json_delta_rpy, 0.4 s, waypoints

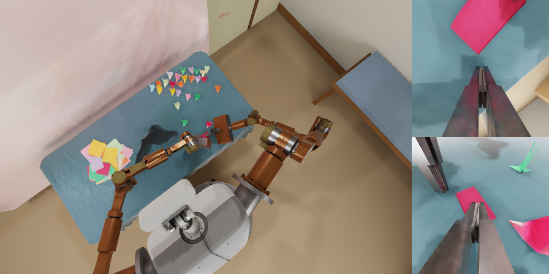R 286 -284 23, 38 71 -59, 88 -47 0, 0. L 256 -210 19, -17 -17 -97, -67 -70 24, 0. Camera 89 -111 1269, 15 -12 -98, -61 -79 0

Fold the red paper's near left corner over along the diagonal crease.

{"right": {"position": {"x": 2.3, "y": -2.8, "z": 0.6}, "rotation": {"roll": -0.1, "pitch": -0.3, "yaw": -0.3}}, "left": {"position": {"x": 2.8, "y": -1.8, "z": -3.1}, "rotation": {"roll": -0.1, "pitch": 0.2, "yaw": -0.1}}}
